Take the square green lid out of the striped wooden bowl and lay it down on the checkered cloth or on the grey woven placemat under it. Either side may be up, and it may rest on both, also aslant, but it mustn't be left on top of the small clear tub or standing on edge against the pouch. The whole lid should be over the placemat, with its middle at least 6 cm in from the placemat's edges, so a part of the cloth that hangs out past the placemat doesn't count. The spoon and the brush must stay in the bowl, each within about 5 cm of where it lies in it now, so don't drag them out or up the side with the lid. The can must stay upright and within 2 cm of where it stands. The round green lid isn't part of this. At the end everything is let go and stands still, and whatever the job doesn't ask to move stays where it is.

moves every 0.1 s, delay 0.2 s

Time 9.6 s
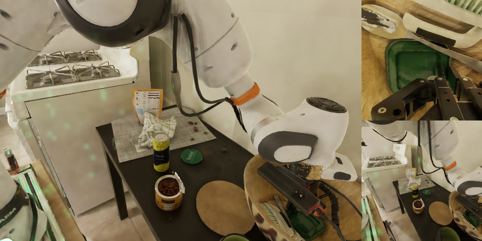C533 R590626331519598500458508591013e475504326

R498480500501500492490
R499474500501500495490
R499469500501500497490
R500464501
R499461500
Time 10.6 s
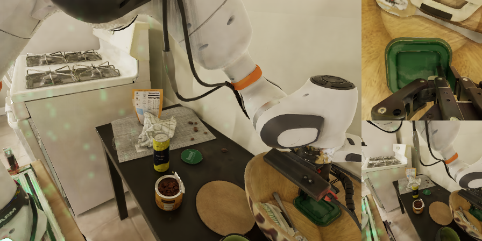C533 R594610333527596503459509591013e471495325

R484433501497501505490
R486448499497502504490
R487462497497503503490
R490479495497503503490
R492490494497503502490
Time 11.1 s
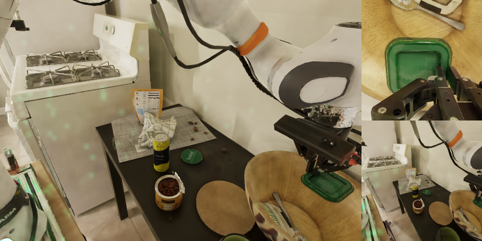C533 R591588335522598503456507590013e465488324

R493495494497503502490
R494496494497503501490
R495496494497503501490
R495496494497503501490
R495496496497503501490
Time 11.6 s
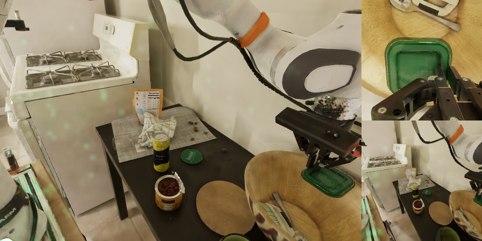C533 R591587334521598502457507590013e464486324

R496496498
R497496500
R498498500
hold
hold
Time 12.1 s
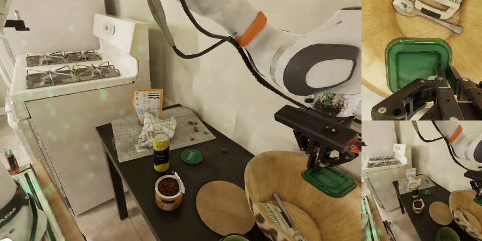C533 R590586334520598499459509591013e463486324

R499501499
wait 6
R495497504500497500490
R490494507500495500490
R475488517500489501490
R462482526500483502490
R444480538500480503490
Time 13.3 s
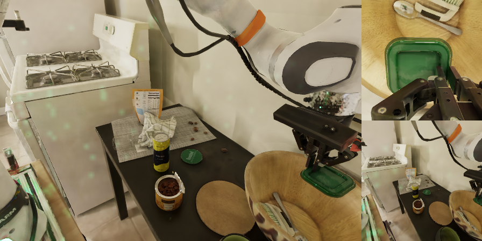C533 R588585334519598499456510589013e460483324

R431480545499480503490
R421487548500483503490
R416493549500486503490
R416498547500489501490
R419499546501491500490
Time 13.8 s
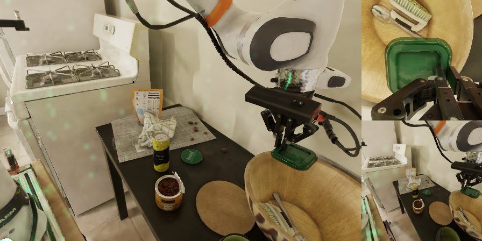C533 R563580352514599501437508577013e446472323

R421500546501492499490
R422499547501493499490
R423499546501493499490
R424498547502493498490
R426498547502493498490
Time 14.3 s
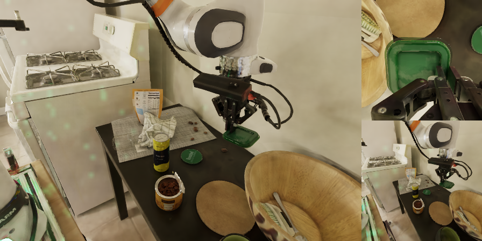C533 R535581368511599500429508570013e432465320

R426498547502493498490
R427498547502493499490
R428498547502494499490
R429498548502494499490
R430498548501494499490
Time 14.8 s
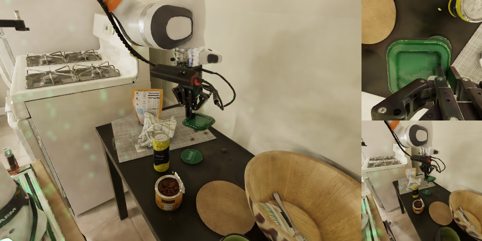C533 R506581386509600501422507563013e420461316

R430498548501494499490
R430498549501493499490
R430499548501493500490
R430499548501494500490
R430500549501494501490
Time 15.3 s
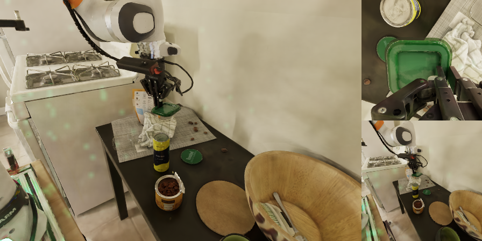C533 R474582405509600502416507554013e413460316

R429501549500494501490
R431507549500494502490
R434514551500495502490
R442528551499496503490
R450540551499496503490
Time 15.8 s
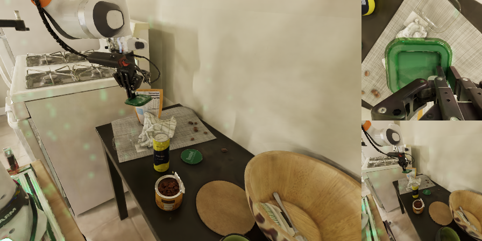C533 R449583419509600503412507546013e411460320

R465558546500497502490
R477571542
R489580535
R496585530
R501580527
